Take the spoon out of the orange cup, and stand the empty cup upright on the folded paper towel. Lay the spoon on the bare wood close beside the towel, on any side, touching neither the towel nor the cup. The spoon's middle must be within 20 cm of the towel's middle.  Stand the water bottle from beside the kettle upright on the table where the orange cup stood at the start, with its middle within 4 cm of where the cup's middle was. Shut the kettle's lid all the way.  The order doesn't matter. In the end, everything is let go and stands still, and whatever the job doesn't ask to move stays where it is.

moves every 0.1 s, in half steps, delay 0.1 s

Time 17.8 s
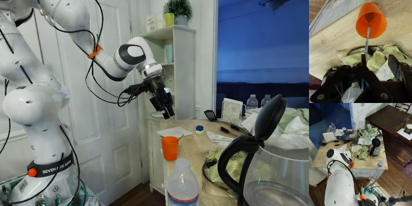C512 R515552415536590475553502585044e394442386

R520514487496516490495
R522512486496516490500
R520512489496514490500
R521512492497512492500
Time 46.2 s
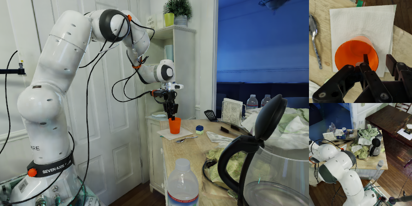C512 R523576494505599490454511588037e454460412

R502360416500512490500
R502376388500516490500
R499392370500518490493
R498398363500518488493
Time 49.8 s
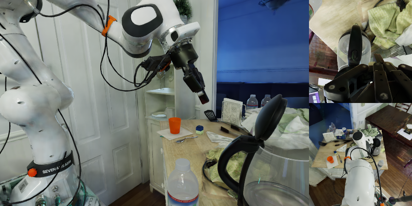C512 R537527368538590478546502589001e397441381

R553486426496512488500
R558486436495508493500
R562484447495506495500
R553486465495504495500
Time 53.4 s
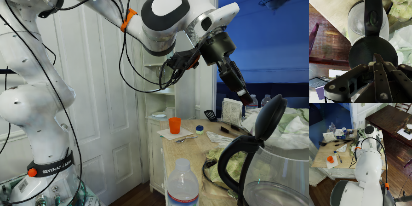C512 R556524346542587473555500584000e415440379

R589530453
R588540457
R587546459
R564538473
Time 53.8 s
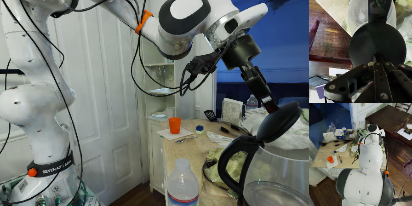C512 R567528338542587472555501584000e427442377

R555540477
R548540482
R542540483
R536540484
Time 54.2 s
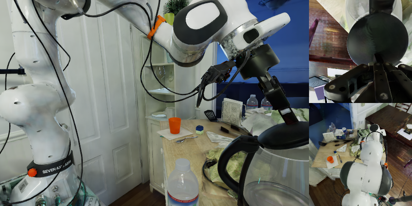C512 R573533335541587472555501584000e436444376

R530536487
R525532490
R519524495
R518522497
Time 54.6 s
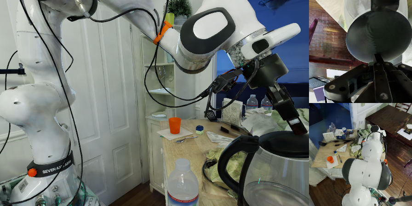C512 R576538333541587472555501584000e441446375

R516520497
R514522498
R513524496
R512520498
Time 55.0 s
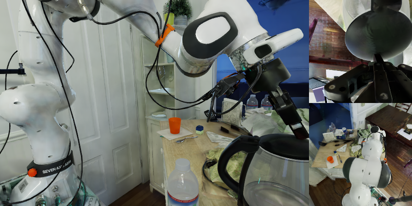C512 R578541332541587472554501584000e443447375

R510516498
R508516499
R506516501
R506516501
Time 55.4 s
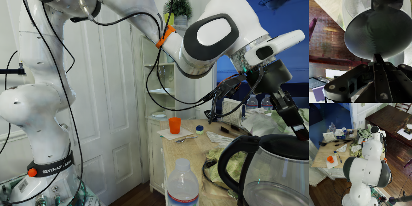C512 R578541332542586472554501584000e443447375

R504516501
R502514502
R500514502
R498514502
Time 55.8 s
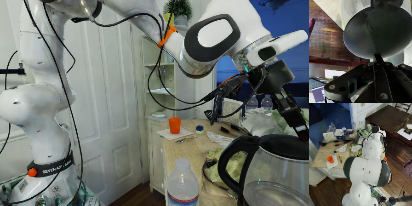C512 R579541332542586473554500584000e444447375

R498514502
R496514503
R497514505
R497514505
R497514505
R497514505
R464488502500500502514
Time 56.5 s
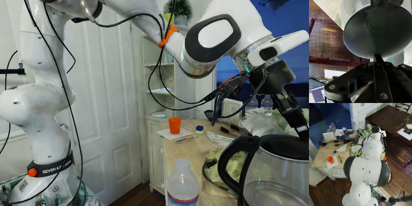C512 R579541331542586473554500584000e444447375

R433462499500500502506
R406454497503498504509
R387446500503498506500
R377450502505496507509
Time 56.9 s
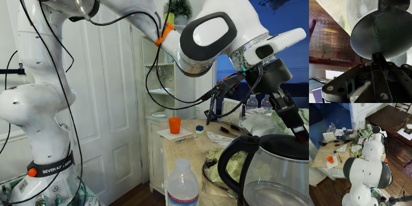C512 R575540330541587473554500584010e441446375

R375458504506494509505
R375468504506492509509
R375476506508492509505
R377480506508492509509
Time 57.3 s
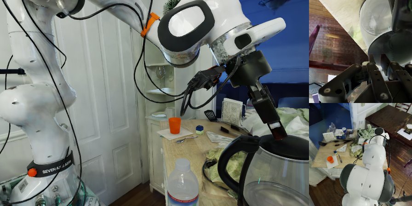C512 R561537329537590476551501586020e429442375

R377480506508492511505
R379480506508492511510
R381478505508492509505
R383480505508492509509
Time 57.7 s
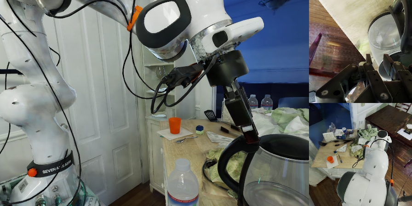C512 R546538328532593481548502588030e419441376

R383480505508492509505
R384482507507490507509
R384482507509490507506
R410482509507494503500
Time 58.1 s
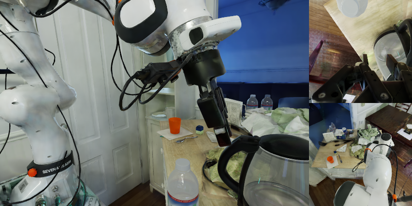C512 R532538327526595484544502590040e409440376

R418482509507494503505
R425484510507494503505
R426486508505496503500
R440484508
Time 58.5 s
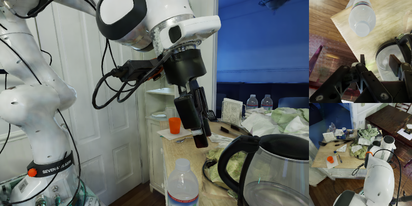C512 R523538326523596488542501591048e401441376

R446484507504498501505
R450484506502496502505
R452484504
R456486503502498500500
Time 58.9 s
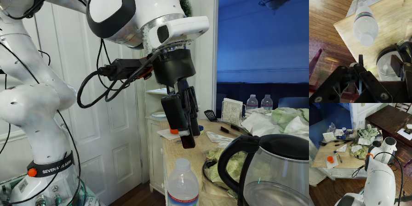C512 R517538327521597490540501591053e396441377

R456486503
R458486503502498500500
R458486503
R460484503502498500500
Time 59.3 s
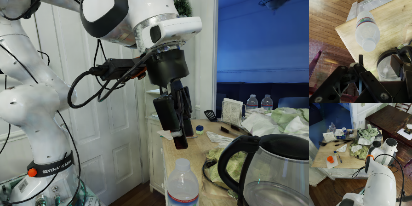C512 R514538327520597491540500592053e394442377

R466484502
R472484503
R476486504
R478488504
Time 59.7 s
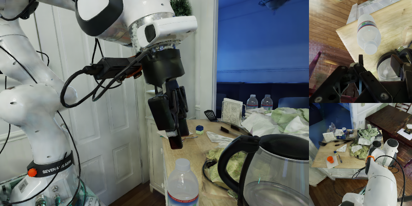C512 R512538326520598492539500592053e392442377

R480488503
R482488503
R486490500
R492494499
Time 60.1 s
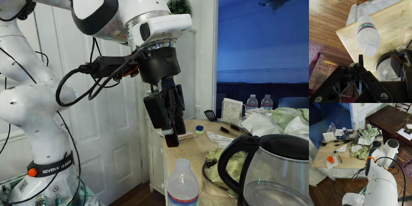C512 R510536327521598493539499592053e389443377

hold
hold
R504502499
R506502499
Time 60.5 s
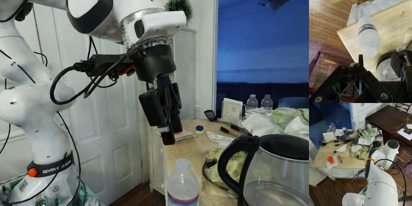C512 R509536327521597492538499592053e387444377

R506502499
R506502499
R506502499
R506502499
R506500499
R506500497
R506498497
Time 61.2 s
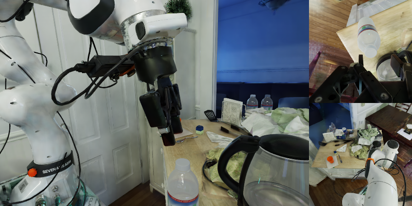C512 R509536327521598492539499592053e387444377

R505496495
R503496495
R504496497
hold
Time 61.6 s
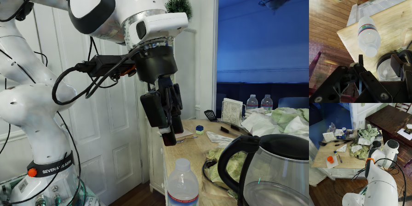C512 R509536327521598492539499592053e388443377

hold
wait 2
R507524495504500513500
R514546489510500527500
R518568487513500530500
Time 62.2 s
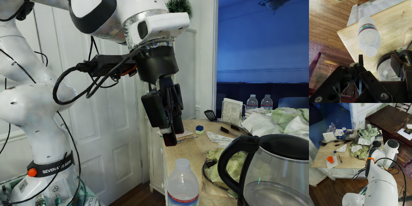C512 R509537327519598492539500592053e390443377

R524580488513500528500
R521568494511498520500
R514550500508498513500
R509528503507496505495
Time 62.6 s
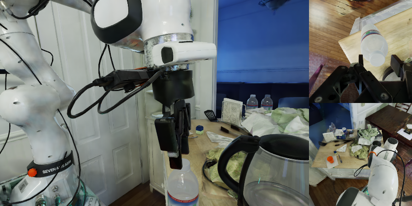C512 R511548324506600495540502592053e404441374

R505512505508496499495
R503504508508496497494
R503500508508498497500
R506500509508498497495
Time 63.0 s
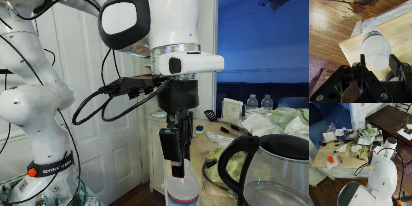C512 R512550324503600495540503592046e408440373

R506500509508498497500
R506502509508498497495
R503502508506498497500
R503502504502498498460
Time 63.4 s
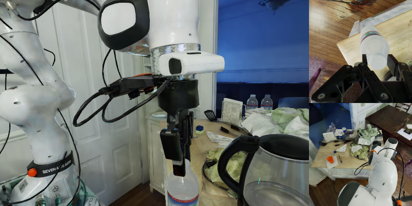C512 R512550325504600498540501592040e408440373

R500502502500498498461
R500502500500500498464
R500502500500500500471
R500502500500500500471
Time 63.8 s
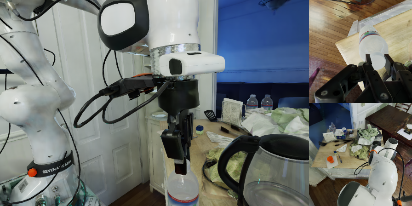C512 R512550325504600498539500592029e408440373

R500502500500500500471
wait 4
R498470502
R498440502
R504422524
R507408543
R505420542
R501436532
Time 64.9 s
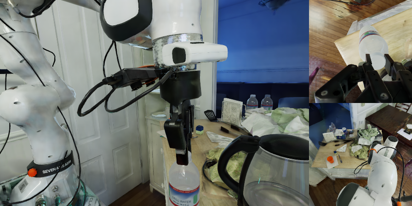C512 R514545327504600499537500593029e407440374

R495454517
R493464507
R493466505
R493468505
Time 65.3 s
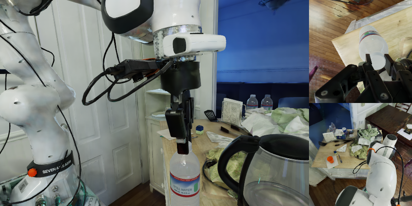C512 R514543330504600499537500593029e404440374

R495470505
R497476505
R498486502
hold
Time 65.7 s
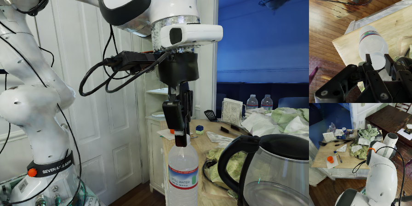C512 R513539331505600499539499592029e402441374

R499504496
R501506494
R501506494
R501506496
